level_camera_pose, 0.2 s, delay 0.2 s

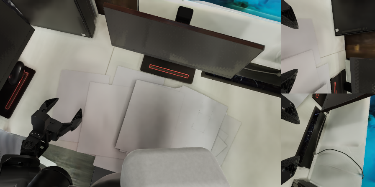R 531 904 122, -13 59 80, 99 2 15, 75. L -268 1023 187, 34 56 76, 91 1 -41, 92. Camera 1129, 0 98 21, 100 0 0
R633726280487559580599502515075 L433756297534556576591501459092

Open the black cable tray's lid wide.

R630731284490561579599502510074 L427757298529554579594501465092
